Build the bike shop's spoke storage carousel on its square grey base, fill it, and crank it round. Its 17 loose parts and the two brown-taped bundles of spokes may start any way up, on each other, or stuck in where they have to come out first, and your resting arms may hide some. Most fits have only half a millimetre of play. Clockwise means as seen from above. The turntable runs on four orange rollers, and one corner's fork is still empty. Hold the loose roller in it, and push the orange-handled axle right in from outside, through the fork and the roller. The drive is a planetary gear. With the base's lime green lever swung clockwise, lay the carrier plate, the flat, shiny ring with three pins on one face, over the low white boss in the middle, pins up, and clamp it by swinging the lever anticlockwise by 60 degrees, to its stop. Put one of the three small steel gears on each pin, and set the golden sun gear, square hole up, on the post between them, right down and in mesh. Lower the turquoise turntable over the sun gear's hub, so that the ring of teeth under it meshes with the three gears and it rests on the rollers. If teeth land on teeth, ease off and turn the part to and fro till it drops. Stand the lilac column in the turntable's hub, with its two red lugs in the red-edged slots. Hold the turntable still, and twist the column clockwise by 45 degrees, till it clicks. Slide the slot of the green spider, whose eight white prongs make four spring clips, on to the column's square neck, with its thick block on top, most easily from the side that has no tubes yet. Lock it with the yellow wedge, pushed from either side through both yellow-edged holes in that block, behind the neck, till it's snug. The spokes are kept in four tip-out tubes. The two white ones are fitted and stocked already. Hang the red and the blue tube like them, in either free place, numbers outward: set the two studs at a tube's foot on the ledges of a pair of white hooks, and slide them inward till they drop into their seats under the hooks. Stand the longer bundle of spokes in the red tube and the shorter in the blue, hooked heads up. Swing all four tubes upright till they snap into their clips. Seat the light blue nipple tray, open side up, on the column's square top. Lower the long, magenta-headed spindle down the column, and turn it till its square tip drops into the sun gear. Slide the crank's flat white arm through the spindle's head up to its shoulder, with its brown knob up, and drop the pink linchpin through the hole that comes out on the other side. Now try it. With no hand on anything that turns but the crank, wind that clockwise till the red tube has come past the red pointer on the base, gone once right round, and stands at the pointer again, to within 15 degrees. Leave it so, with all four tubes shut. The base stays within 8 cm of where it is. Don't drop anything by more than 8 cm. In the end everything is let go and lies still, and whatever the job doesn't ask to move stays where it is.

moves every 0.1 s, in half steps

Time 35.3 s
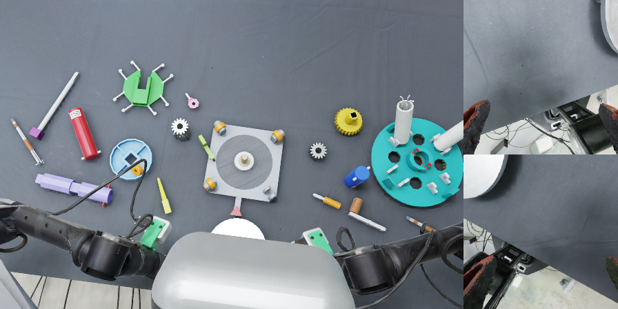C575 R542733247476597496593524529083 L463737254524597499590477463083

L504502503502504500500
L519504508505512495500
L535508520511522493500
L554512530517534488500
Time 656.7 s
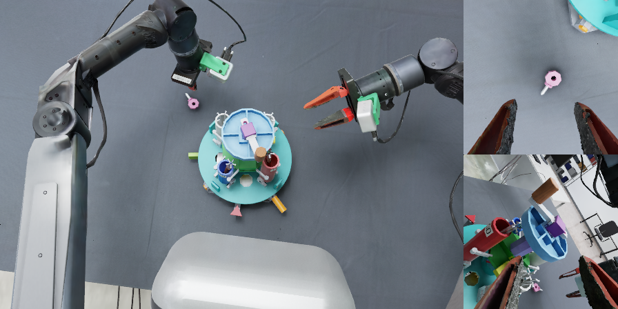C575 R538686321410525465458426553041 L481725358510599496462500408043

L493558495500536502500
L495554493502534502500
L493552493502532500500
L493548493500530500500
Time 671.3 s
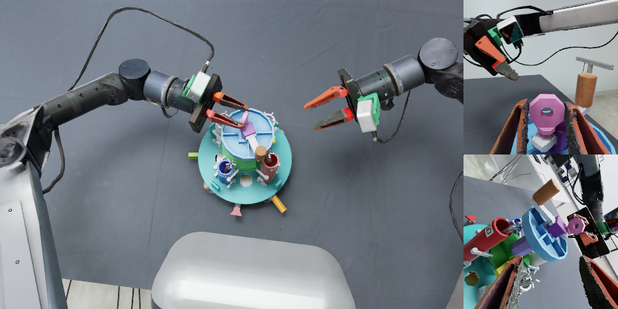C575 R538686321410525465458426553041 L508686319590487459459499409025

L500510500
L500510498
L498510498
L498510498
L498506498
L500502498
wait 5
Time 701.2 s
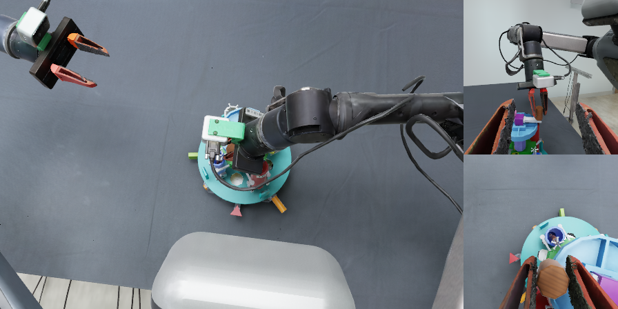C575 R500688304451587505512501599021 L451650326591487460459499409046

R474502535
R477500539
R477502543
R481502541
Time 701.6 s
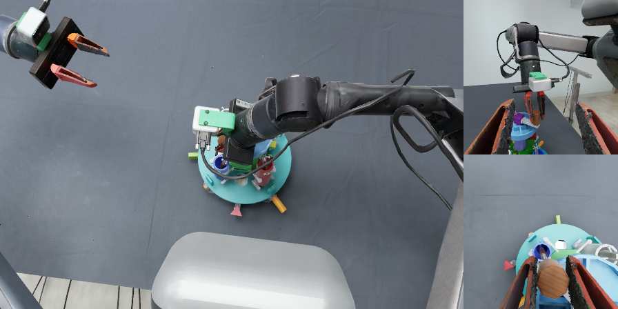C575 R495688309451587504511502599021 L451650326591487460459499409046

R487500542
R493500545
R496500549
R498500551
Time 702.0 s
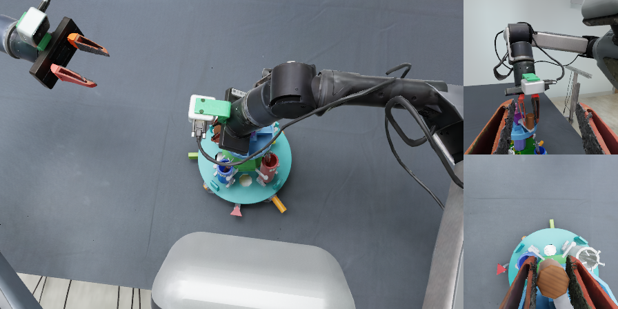C575 R494688313450587504511502599021 L451650326591487460459499409046

R500500546
R508500545
R514500547
R518500548
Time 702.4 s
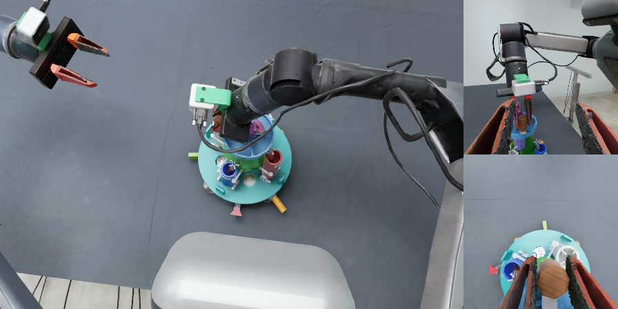C575 R494688318450586503510502599021 L451650326591487460459499409046

R520500550
R522500548
R527500543
R533500540
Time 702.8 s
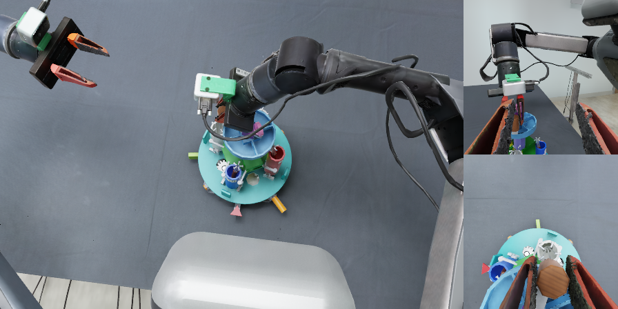C575 R496688322449586503510502600021 L451650326591487460459499409046

R539500540
R548500545504506498490
R548502543504506498490
R553502536504506498490
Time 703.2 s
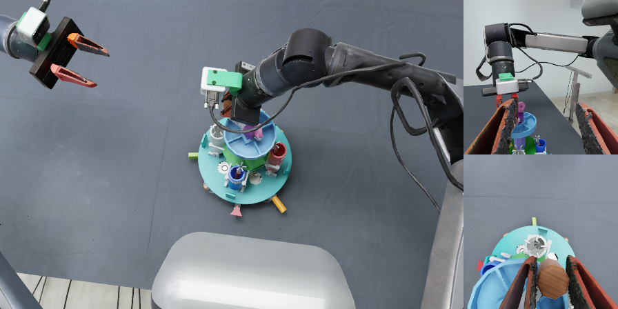C575 R498687325448586503509502600021 L451650326591487460459499409046

R560502531506506497490
R566502528503506496490
R569502524503506494490
R567504520501506494490
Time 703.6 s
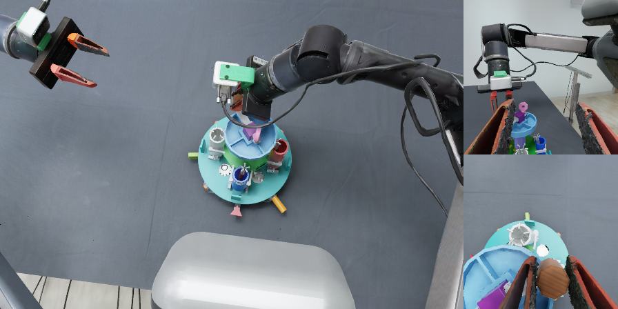C575 R504687328447585505509500600021 L451650326591487460459499409046

R566504510499506494490
R562504498499504494490
R551502492
R541502489
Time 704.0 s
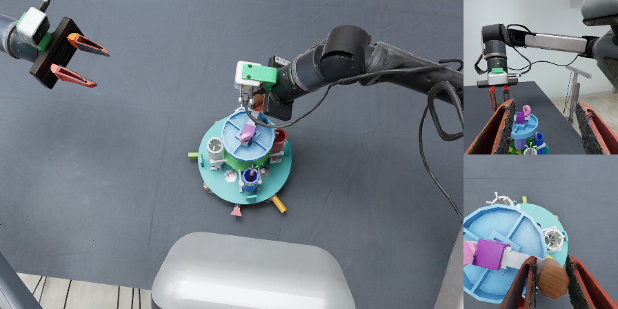C575 R513688328450586506512500599021 L451650326591487460459499409046

R531502490
R527500487
R526500481
R526500479
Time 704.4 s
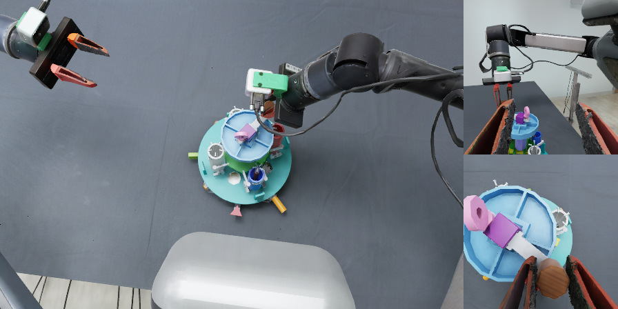C575 R518688324450587505511500599021 L451650326591487460459499409046

R524500479
R520500481
R514500480
R509500477
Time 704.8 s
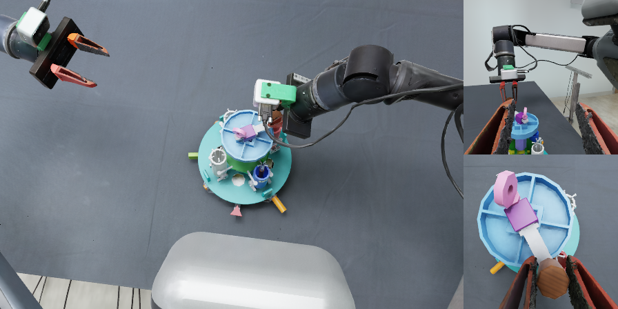C575 R521688319450587505511500599021 L451650326591487460459499409046

R507500475
R505502475
R505500477
R499500478
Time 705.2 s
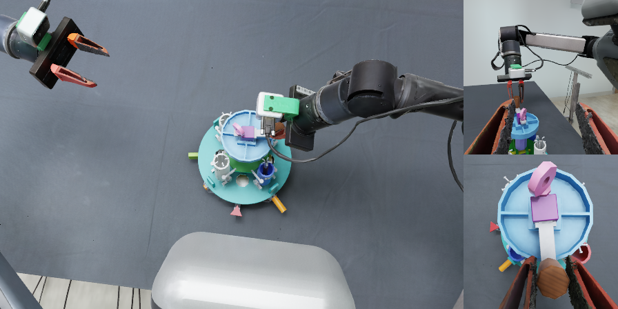C575 R521688314450587505511500599021 L451650326591487460459499409046

R493500477
R489500475
R487502475
R487500477
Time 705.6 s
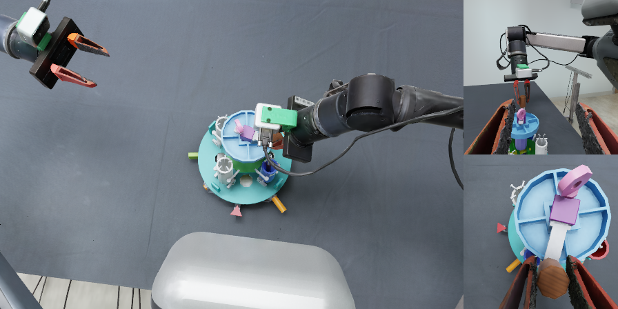C575 R520688309451587506512500599021 L451650326591487460459499409046

R483500480
R477500481
R471500479
R465500476
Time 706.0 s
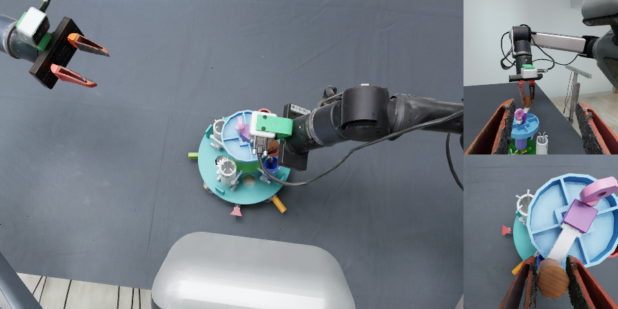C575 R518688306451587507514500599021 L451650326591487460459499409046

R465500478
R462502485
R458502489
R455500491
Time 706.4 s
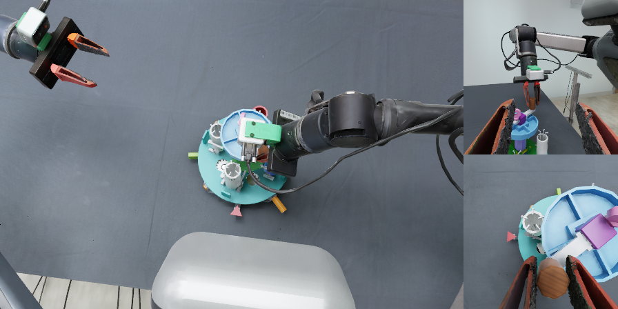C575 R514688303451587507513500599021 L451650326591487460459499409046

R453500492
R457502493
R458502501
R457502507
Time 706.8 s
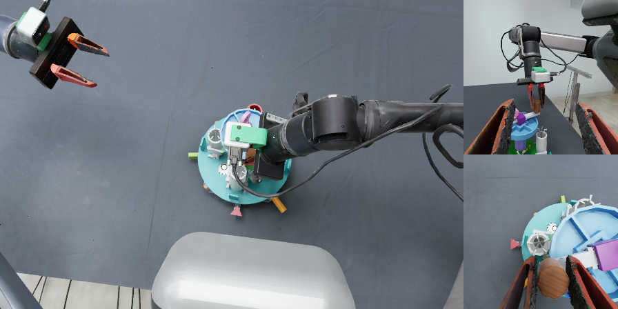C575 R508688302452587506512500599021 L451650326591487460459499409046

R455502512
R455502512
R459502513
R462502519
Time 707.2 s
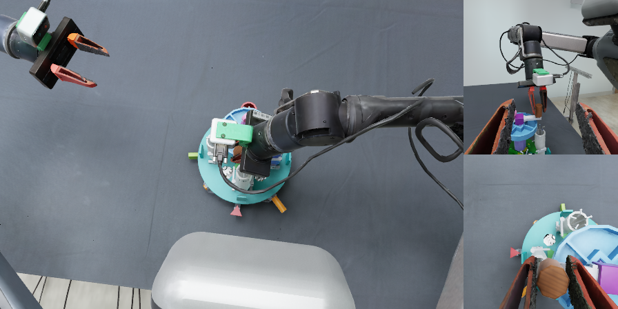C575 R503688303452587505512500599021 L451650326591487460459499409046

R465502524
R465502528
R468502532
R470502532
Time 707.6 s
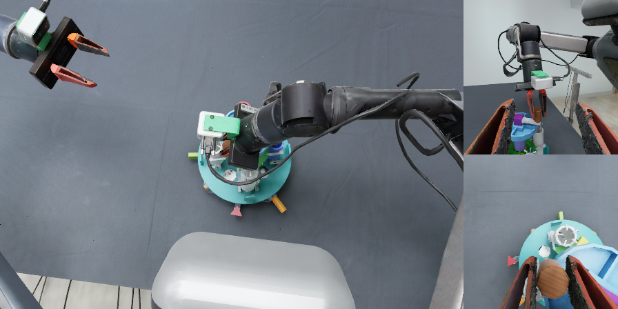C575 R497688306451587504511502599021 L451650326591487460459499409046

R478502537
R483502542
R487500546
R490500548
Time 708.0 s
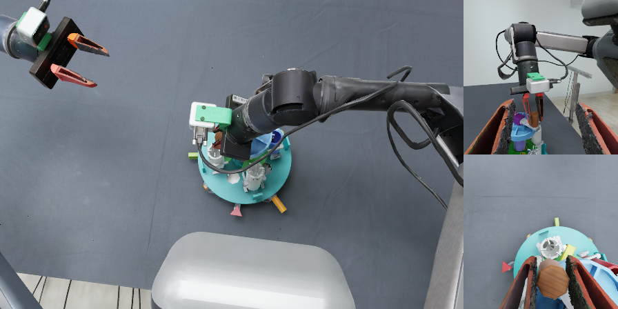C575 R494688310451587503510502599021 L451650326591487460459499409046

R492500547506504501490
R500502546506504501490
R504500546
R508500549
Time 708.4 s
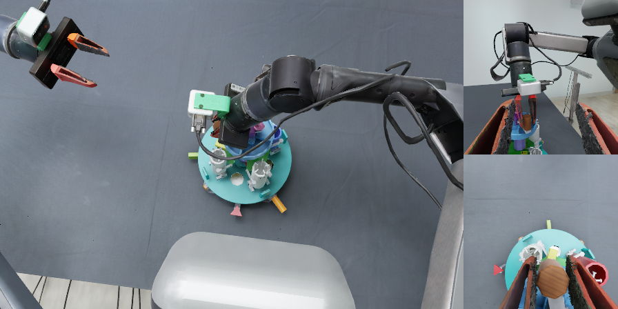C575 R493688315450587503510502599021 L451650326591487460459499409046

R510500551
R512500549506504501490
R520500546
R525500543
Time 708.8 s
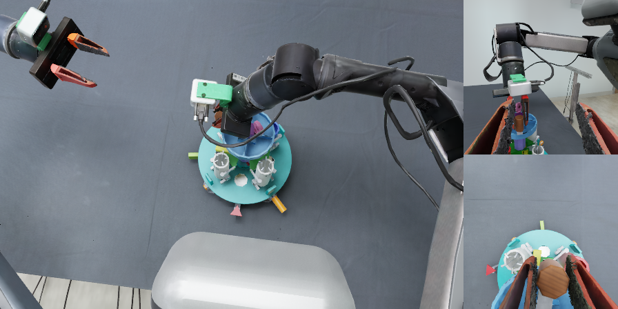C575 R494688320449586503510502600021 L451650326591487460459499409046

R532500546504504500490
R536500548504504500490
R538500546506506497490
R543502541506506497490
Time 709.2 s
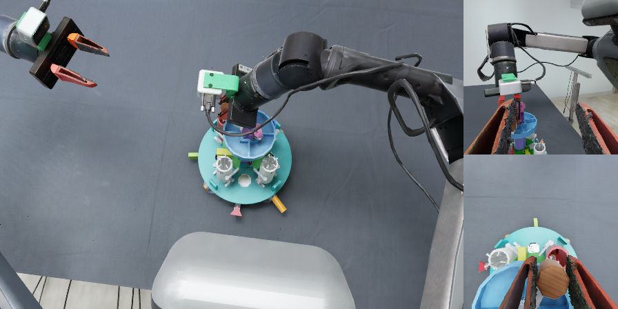C575 R497688324449586503509502600021 L451650326591487460459499409046

R549500534504506498490
R550502532504506498490
R554502532504506498490
R556502529504506498490
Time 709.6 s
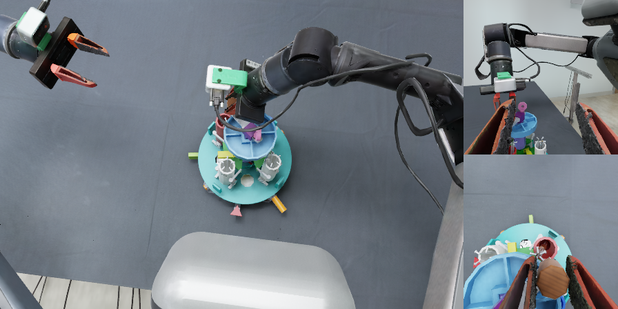C575 R500687327448585504509501600021 L451650326591487460459499409046

R552502526502506496490
R551504520502506496490
R550504514502506496490
R547502508502504496490
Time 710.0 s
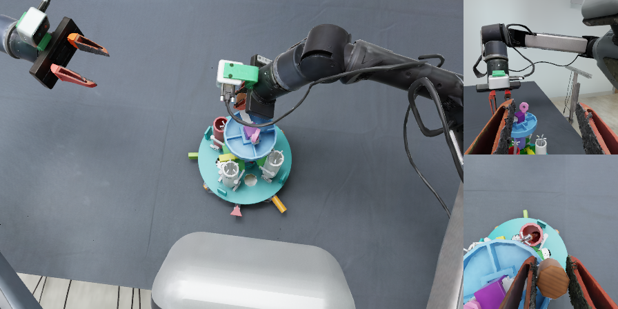C575 R505687329448585506511499599021 L451650326591487460459499409046

R545504505499504494490
R541504503499502494490
R538504499
R530502498
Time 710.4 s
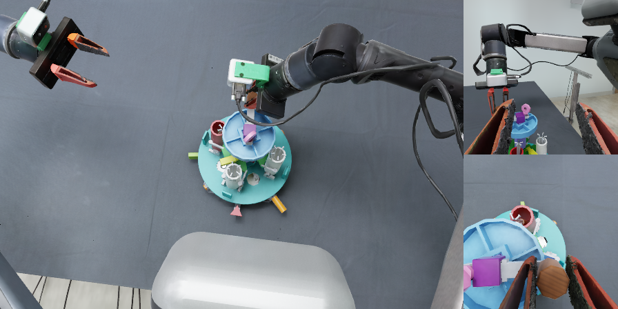C575 R510687329449586507512499599021 L451650326591487460459499409046

R524502499
R518502500
R514502500
R514502500
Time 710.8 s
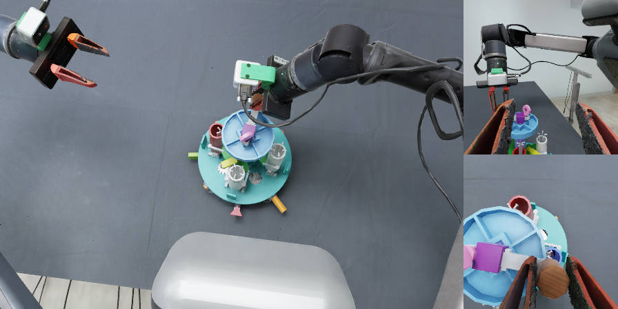C575 R512688329450586506512500599021 L451650326591487460459499409046

R514502500
R514500498
R514500498
R514500498
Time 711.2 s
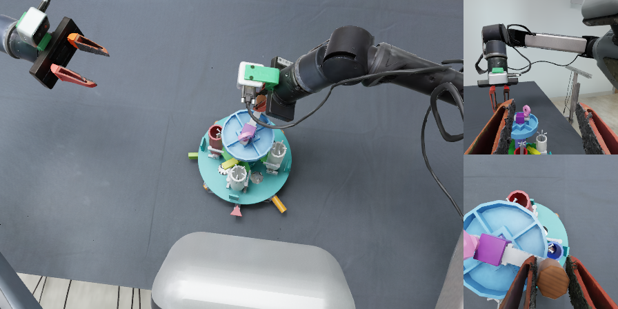C575 R514688328450586506512500599021 L451650326591487460459499409046

R512500499
R512500499
R512500499
R512500499
